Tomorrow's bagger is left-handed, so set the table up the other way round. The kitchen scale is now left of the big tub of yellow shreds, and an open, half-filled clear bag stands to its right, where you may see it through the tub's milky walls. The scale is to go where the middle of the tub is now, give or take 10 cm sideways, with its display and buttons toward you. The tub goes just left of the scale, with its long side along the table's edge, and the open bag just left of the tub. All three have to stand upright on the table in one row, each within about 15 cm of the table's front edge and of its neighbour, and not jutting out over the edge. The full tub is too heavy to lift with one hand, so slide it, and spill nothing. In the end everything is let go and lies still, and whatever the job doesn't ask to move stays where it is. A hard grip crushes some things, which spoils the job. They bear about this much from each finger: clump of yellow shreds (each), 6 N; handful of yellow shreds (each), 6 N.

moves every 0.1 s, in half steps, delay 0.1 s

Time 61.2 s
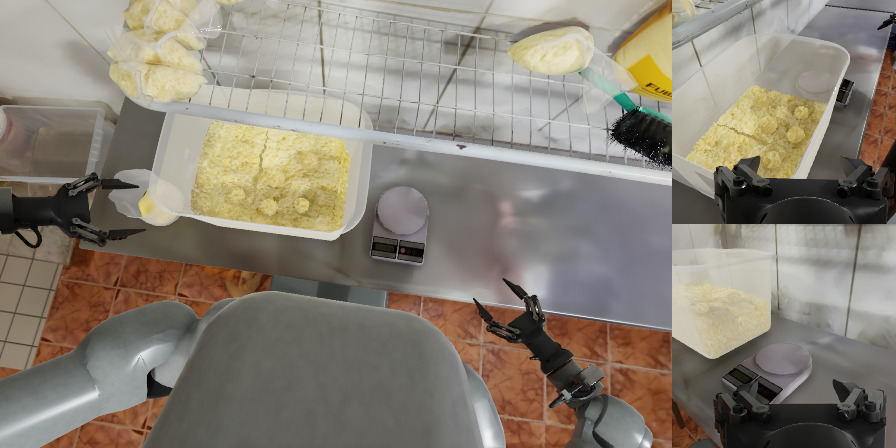C578 R587695251450541576584501554087e567631128 L407654286574565520526500403090e381566198

hold
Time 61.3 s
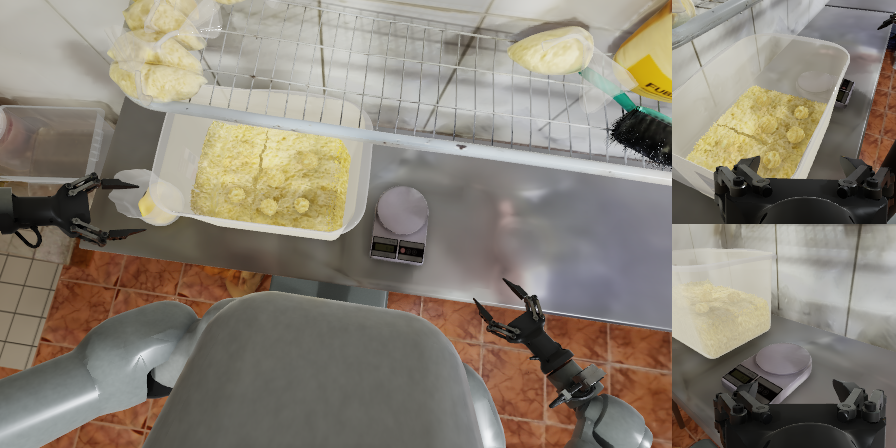C578 R587695251450541576584501554087e567631128 L407654286574565520526500403090e381566198

done
